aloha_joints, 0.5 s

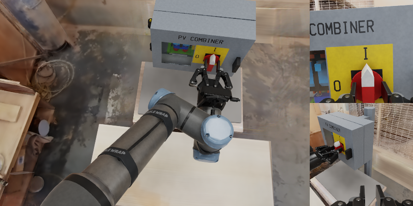R joints -107 -75 -130 -19 136 -35, 448 -401 1265, 68 55 -48, 63 -78 -1, 20. L joints -121 -118 -99 -144 -115 182, 639 -72 1119, 100 -10 0, -10 -99 -5, 40. Camera 247 80 1769, 35 5 -94, 5 -100 -3
[-2.110, -2.055, -1.724, -2.508, -2.013, 3.185, 0.46, -1.863, -1.315, -2.266, -0.334, 2.382, -0.613, 0.23]

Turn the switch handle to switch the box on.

[-2.156, -1.978, -1.844, -2.466, -2.060, 3.189, 0.46, -1.863, -1.315, -2.266, -0.334, 2.382, -0.613, 0.23]
